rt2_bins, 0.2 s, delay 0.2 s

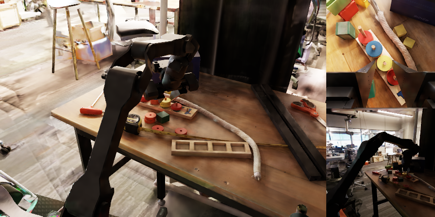R 510 72 39, 28 37 -88, 79 -61 0, 38. Camera -299 -334 519, 77 40 -50, 46 -89 0

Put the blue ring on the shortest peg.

0 128 128 133 128 128 128 128
